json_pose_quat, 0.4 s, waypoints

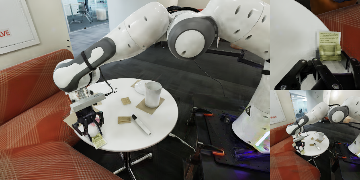R 636 104 13, -44 34 -83, 61 79 0, 44. Camera 375 496 566, 17 -81 -57, -98 -21 1
{"arm": {"position": [0.636, 0.104, 0.013], "rotation": [0.277, -0.310, -0.905, -0.095], "gripper": 0.044}}

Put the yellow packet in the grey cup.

{"arm": {"position": [0.638, 0.098, 0.131], "rotation": [0.209, -0.294, -0.930, -0.072], "gripper": 0.003}}
